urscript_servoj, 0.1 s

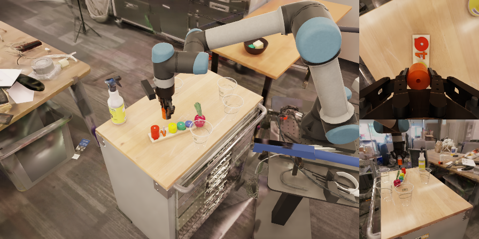R joints -170 -60 81 -110 -90 -31, 645 243 143, -1 -1 -100, 65 -76 0, 34. Camera 356 1050 964, 20 -68 -71, -96 -28 0
servoj([-2.9758, -1.0525, 1.4055, -1.9137, -1.5754, -0.5458])
rq_move(152)

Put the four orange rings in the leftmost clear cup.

servoj([-2.9746, -1.0592, 1.4059, -1.9132, -1.5753, -0.5447])
rq_move(184)
